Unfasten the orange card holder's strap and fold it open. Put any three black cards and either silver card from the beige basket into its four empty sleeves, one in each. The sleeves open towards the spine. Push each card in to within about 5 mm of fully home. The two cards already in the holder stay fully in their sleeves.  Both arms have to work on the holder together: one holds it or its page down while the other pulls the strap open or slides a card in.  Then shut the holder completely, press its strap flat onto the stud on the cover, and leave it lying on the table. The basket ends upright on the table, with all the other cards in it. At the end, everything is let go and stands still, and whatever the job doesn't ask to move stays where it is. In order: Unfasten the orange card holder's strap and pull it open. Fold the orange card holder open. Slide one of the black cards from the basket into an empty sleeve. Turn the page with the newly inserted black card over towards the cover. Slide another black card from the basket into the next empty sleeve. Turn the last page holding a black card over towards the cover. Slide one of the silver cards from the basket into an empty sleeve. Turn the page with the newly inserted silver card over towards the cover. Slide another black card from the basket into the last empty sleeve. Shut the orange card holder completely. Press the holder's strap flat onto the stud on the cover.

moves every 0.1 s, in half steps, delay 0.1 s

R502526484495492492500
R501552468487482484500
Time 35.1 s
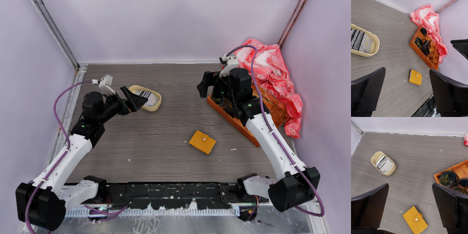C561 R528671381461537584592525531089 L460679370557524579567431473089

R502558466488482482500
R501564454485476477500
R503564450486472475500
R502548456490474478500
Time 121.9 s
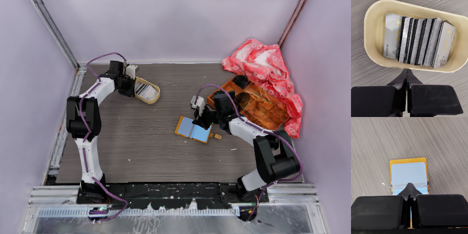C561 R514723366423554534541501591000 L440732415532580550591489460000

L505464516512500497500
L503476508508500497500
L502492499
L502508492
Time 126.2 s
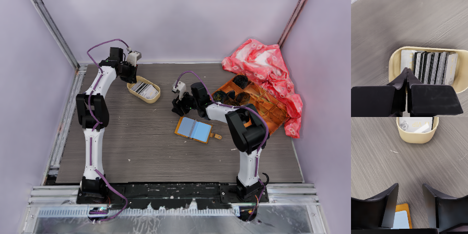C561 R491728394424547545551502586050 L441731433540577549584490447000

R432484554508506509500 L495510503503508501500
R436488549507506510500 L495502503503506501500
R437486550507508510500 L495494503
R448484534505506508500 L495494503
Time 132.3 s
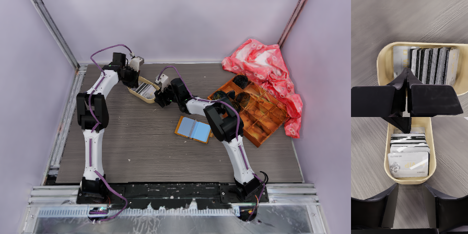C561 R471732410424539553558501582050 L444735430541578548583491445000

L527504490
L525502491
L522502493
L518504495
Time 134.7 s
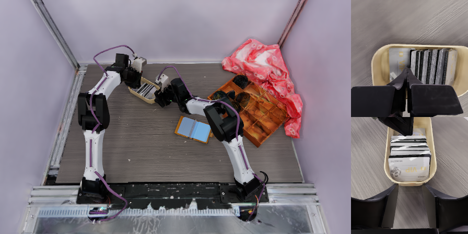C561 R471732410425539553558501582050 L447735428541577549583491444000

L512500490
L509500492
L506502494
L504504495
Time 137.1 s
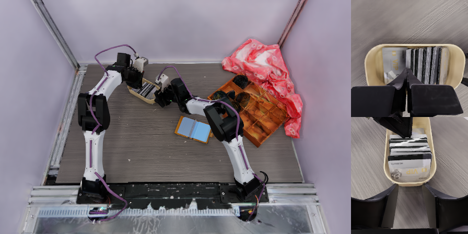C561 R471732410425539553558501582050 L449731426542578546582489444000

L503454508501502494514
L521460499498500489514
L534476490496500486512
L537480488495498484500
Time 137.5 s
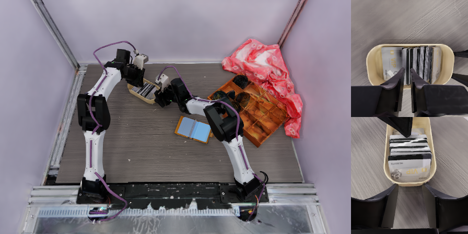C561 R471732410425539553558501582050 L452728424544578543581485444013

L531480492497498485500
L512480500501498490500
L502478503503496491500
L498476508506496491500
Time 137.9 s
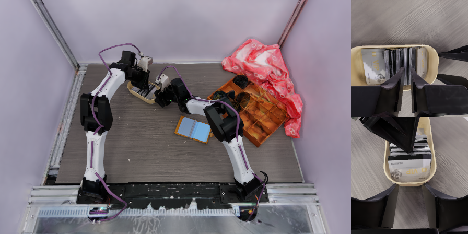C561 R471732410425539553558501582050 L458728420548578539580478445013

L503476508506496491500
L506474513508498490500
L508474516511498491500
L508474516511498491500
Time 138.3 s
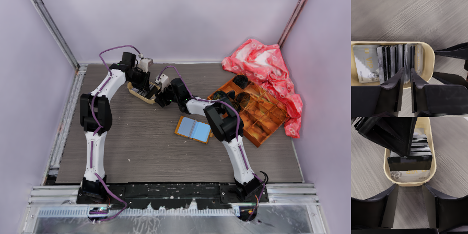C561 R471732410425539553558501582050 L460729417550579537580474447013

L505474518512498492500
L502474522512500492500
L499476524513500494500
L495476525511500495500
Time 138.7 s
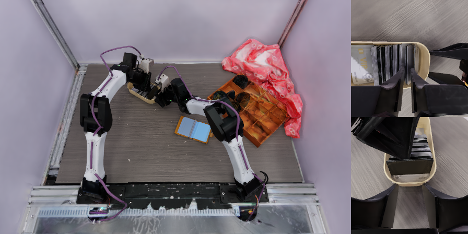C561 R471732410425539553558501582050 L462729417551578536580472447013

L493478526512498497500
L493478526512498497500
L493478526512500497500
L492478524512500497500
L493480522511500498500
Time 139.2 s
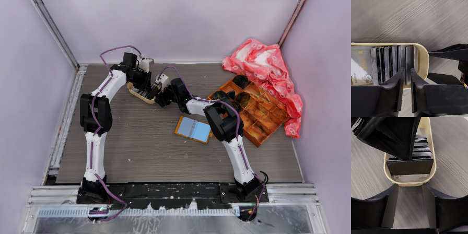C561 R471732410425539553558501582050 L462728417552577537580472447013

L493482519509500499500
L494484513507500500500
L493486512
L493492507
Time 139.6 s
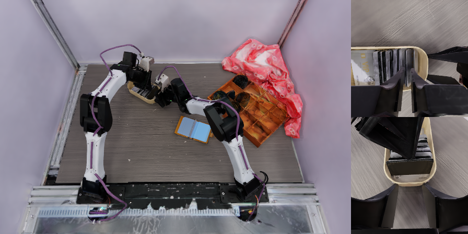C561 R471732410425539553558501582050 L463726419553575540579473446013

L493496504
L496500500
hold
L501502497
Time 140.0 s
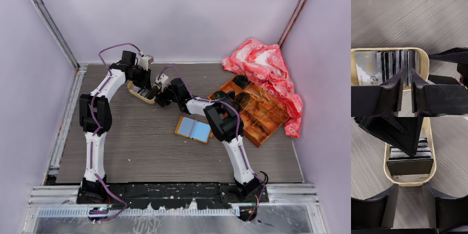C561 R471732410425539553558501582050 L462726420553575540579474445013

L501504497
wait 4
L501502497
hold
L498496494500498496500
L499490491500498488500
L507490486500498481500
L514492484499496477500
L517502489499496479500
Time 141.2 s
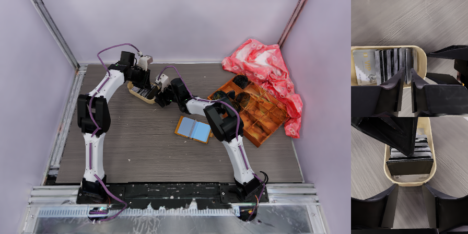C561 R471732410424539553558501582050 L462724418556572541578470445013

L519508492497496485500
L518516498499498491500
L514520496498498494500
L515528493
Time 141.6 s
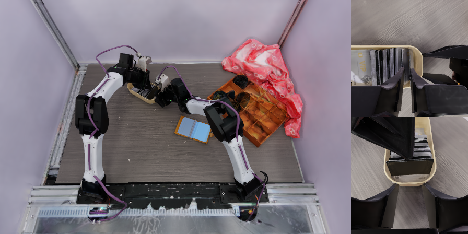C561 R471732410424539553558501582050 L463725417558569542578467446013

L515530490
L516530492
L518534488
L518536488
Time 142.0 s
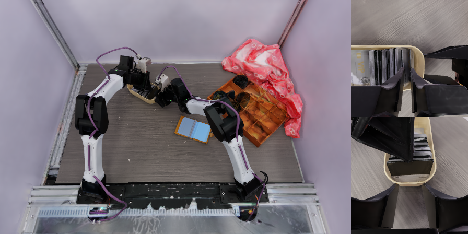C561 R471732410424539553558501582050 L463726417559568544578467446013

L519540485493500497500
L521542484493500497500
L520542482492500498500
L522546479490500499500
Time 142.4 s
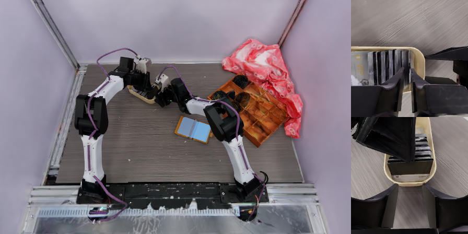C561 R471732410424539553558501582050 L464727418559567545578468446013

L524550478490502499500
L522550476488502500500
L522550476488502500500
L521550477487502501500
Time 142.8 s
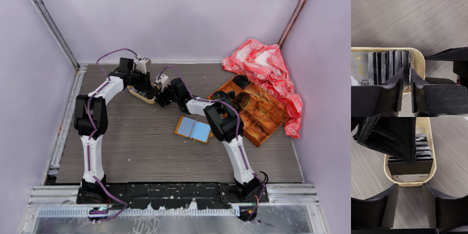C561 R471732410424539553558501582050 L464727418559566546578468446013

L520550475487502501500
L520550475487502501500
L520550475487502501500
L520550475487502501500
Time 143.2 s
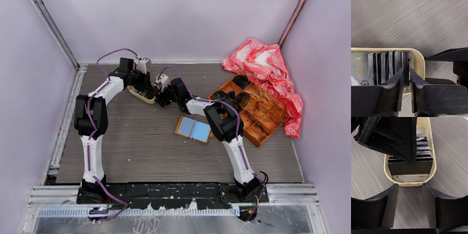C561 R471732410424539553558501582050 L464727418560565547578468446013

L517548475487502501500
L514548474485502503500
L514548474485502503500
L514548474485502503500
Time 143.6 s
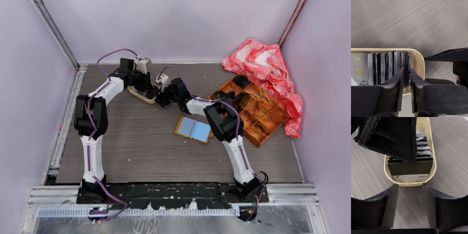C561 R471732410425539553558501582050 L464727418560565547578468446013

L514548474485502503500
L513548475485502503500
L513548475485502503500
L513548475485502503500
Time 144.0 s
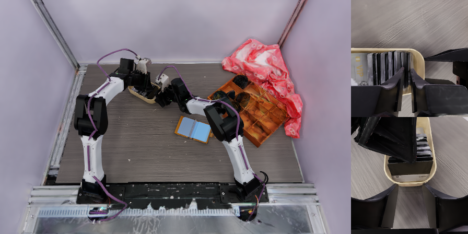C561 R471732410425539553558501582050 L464727419560564548578468446013

L513548475485502503500
L513548475486504504500
L500500500500500500500
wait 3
L499498498497502502500
L499492498493502504500
L496486498492504505500
L492484498489504509500
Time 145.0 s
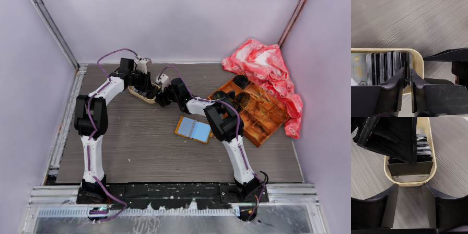C561 R471732410425539553558501582050 L466725417560566545577467446013

L484490505493502507500
L477500508494500506500
L478508507
L479508511
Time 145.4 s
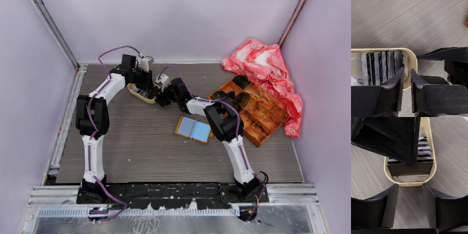C561 R471732410425539553558501582050 L467724416560568542577466446013

L479504516
L480498520
L481498519
L486498511
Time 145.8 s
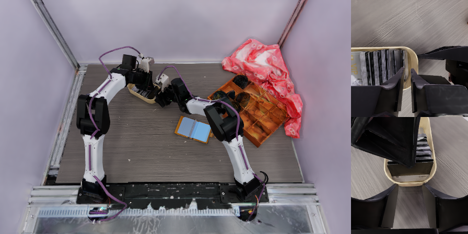C561 R471732410425539553558501582050 L467724417560569541577467445013

L485500507
L489500505
L492500503
hold
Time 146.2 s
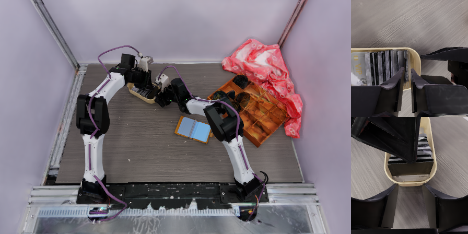C561 R471732410424539553558501582050 L465724418559569542577467446013

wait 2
L502504499
L502508496499498498500
L504512495
L506516494
L507520493
L510520493
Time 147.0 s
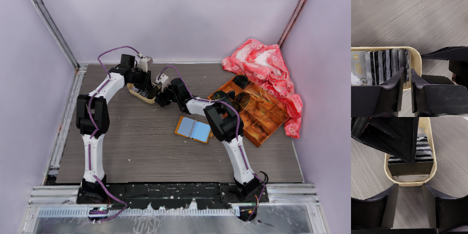C561 R471732410424539553558501582050 L465726417559569541577467446013

L510520493
L511518495
L509512496
L509506499
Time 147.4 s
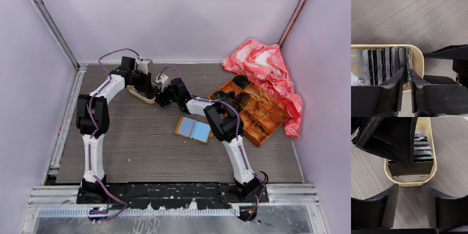C561 R471732410424539553558501582050 L464728416558570541578467446013

L510502501
L509502499
L509502496
L509502496
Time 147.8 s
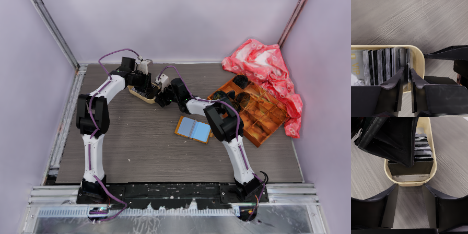C561 R471732410424539553558501582050 L464729417559569542578467446013

L509500496
L509494499
L507492500
L504492500
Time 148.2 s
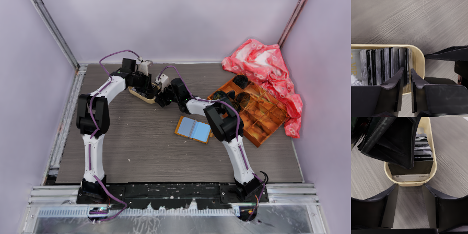C561 R471732410424539553558501582050 L465730416559569542578466447013

L502492499
L500492500
L500492500
L500492500
L502496499
L502504499
L502504499
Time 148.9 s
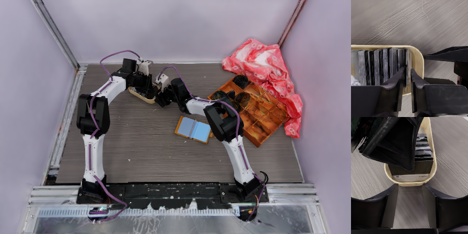C561 R471732410424539553558501582050 L466730416559569542578466447013

L503504498
L504504500
L504506500
L504506500
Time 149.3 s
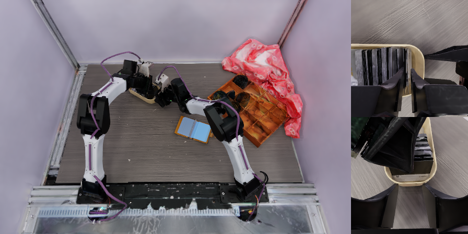C561 R471732410424539553558501582050 L466732415559569542578466447013

L504502502
hold
hold
hold
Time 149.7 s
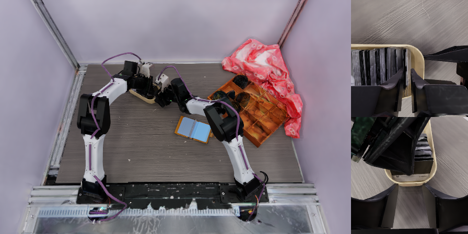C561 R471732410424539553558501582050 L466733415559569542578466447013

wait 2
L498500501502500499495
L497500502502500499495
L497500502499500498495
L493498504499500498495
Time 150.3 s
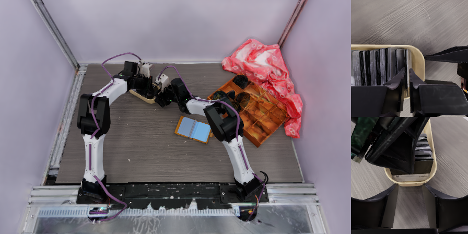C561 R471732410424539553558501582050 L466733415559569542578466447006

L493498504500500500495
L495498503
L493492504499502498500
L492486505498502497500
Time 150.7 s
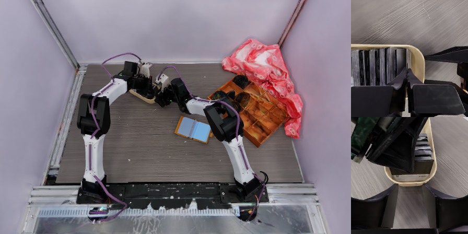C561 R471732410424539553558501582050 L466733415559569542578466447001

L491478508495502492500
L491472508491502487506
L489470509483502473500
L485476510473502462500
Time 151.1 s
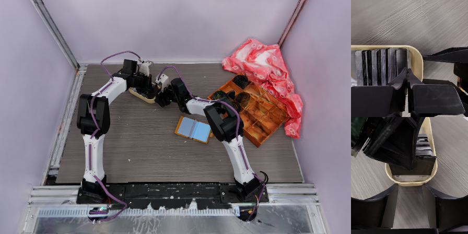C561 R471732410424539553558501582050 L466729417561567542577464448002

L479488509465504454500
L478502507460504450500
L488514493465506461500
L491516489463506462500
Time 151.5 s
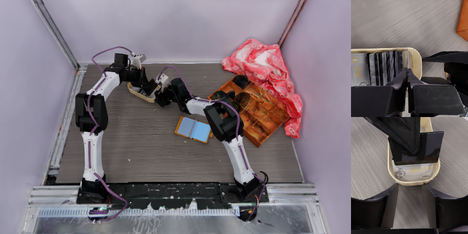C561 R471732410424539553558501582050 L462725421572559537570445454002

L495510489466508462500
L492506495468508461500
L492512491470506469500
L485516488470504469500
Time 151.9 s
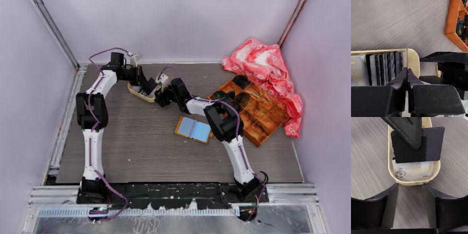C561 R471732410424539553558501582050 L461724423579552531561433458002

L485518488470504469500
L487516492470506465500
L486518493471506466500
L488518489474506474500
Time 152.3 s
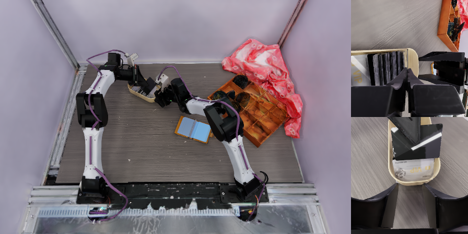C561 R471732410424539553558501582050 L460724424585546528553424463002

L492514484478504481500
L496510483482504488500
L496510483485504488500
L496512483486504490500
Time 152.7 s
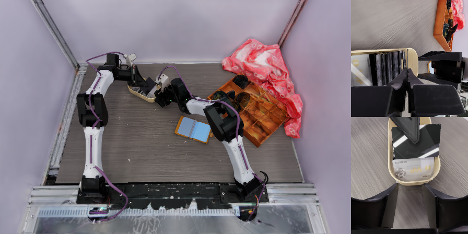C561 R471732410424539553558501582050 L459725423586544526550420467002

L496512486488504489500
L495512489489504490500
L496512493491502494500
L495508496495500496500
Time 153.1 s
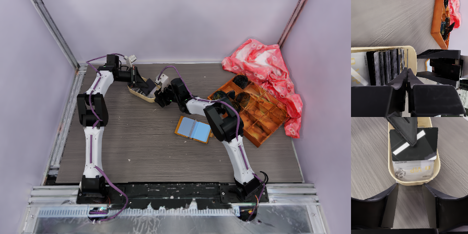C561 R471732410424539553558501582050 L459726422588541522546417470002

hold
L502496499
hold
hold
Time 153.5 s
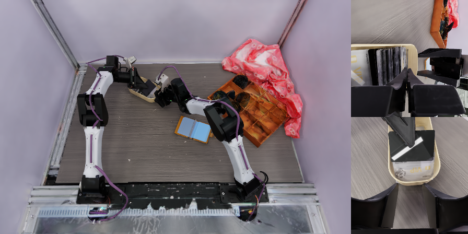C561 R471732410424539553558501582050 L459727421589541521545415472002

L501494502
L500490504
L500490504506500501500
L500490504507500503500
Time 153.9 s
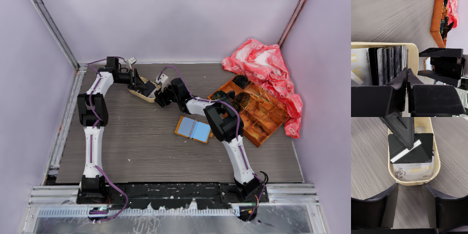C561 R471732410424539553558501582050 L459727421589540521545415473002

L500490504
L499490503
L499490503
L498490504
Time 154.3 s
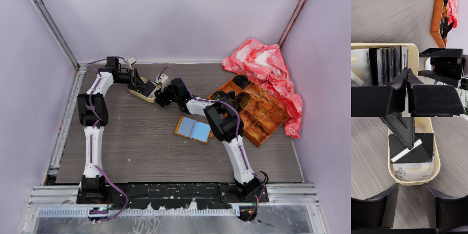C561 R471732410424539553558501582050 L459727421589540521545415472002

L501488502504500502514
L503486501504500502507
L503488501501500502505
L500494500
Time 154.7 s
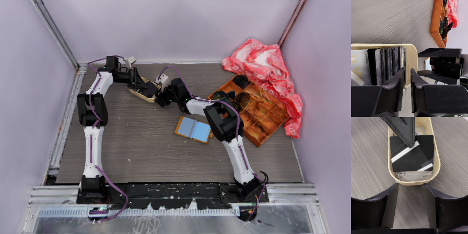C561 R471732410424539553558501582050 L459726421589540522545416471009

hold
hold
hold
hold
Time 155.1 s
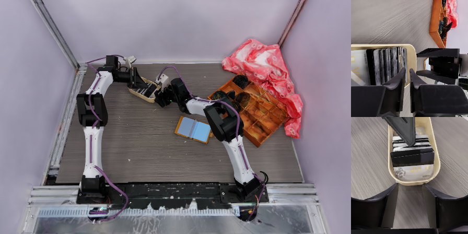C561 R471732410424539553558501582050 L459725421589540522545416470008

hold
hold
hold
hold
hold
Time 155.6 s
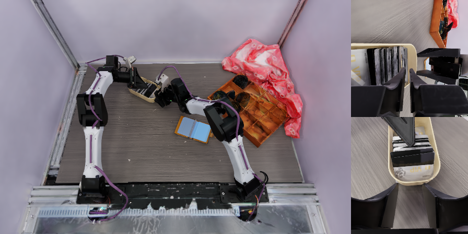C561 R471732410424539553558501582050 L459725421589540522546416471008

hold
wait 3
L502492499
L502480499
L504482495509498513505
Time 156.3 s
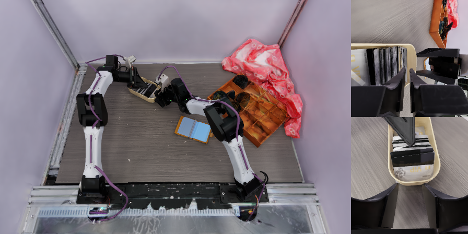C561 R471732410424539553558501582050 L459725421589541522546416471008

L505484492516496525505
L507490488524494537500
L511488491530494543500
L513494499536496544500
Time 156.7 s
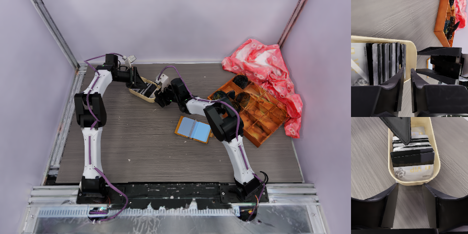C561 R471732410424539553558501582050 L458723419582551526557424468013

L509502503537494545500
L503512505535492546500
L500516504533492548500
L500510507536492548500
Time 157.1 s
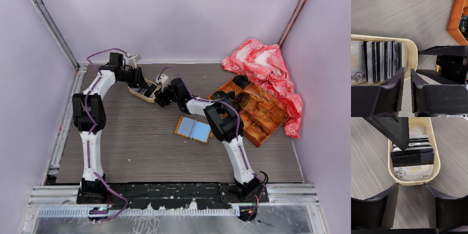C561 R471732410424539553558501582050 L460723417570563535572443459013

L501506509538492547500
L501504509538490547500
L499502510538490547500
L496500517530492535500
